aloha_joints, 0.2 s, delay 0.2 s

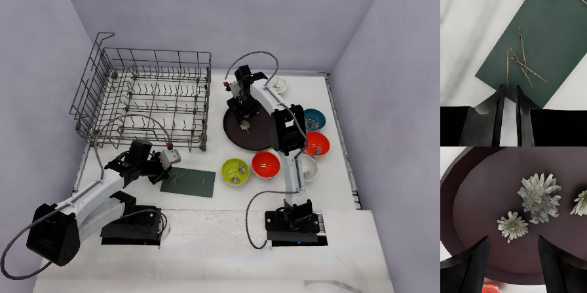R joints 22 135 117 -61 -3 -16, 433 -128 53, 15 12 -98, 61 -79 0, 60. L joints -22 49 19 -26 23 30, 161 181 40, 32 -57 -76, -86 -50 1, 13. Camera -199 -21 976, 47 0 -88, 4 -100 2
[-0.380, 0.853, 0.326, -0.450, 0.409, 0.528, 0.14, 0.383, 2.351, 2.043, -1.062, -0.050, -0.271, 0.67]

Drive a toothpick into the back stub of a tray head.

[-0.389, 0.941, 0.305, -0.342, 0.403, 0.521, 0.14, 0.388, 2.424, 2.072, -1.090, -0.026, -0.270, 0.67]
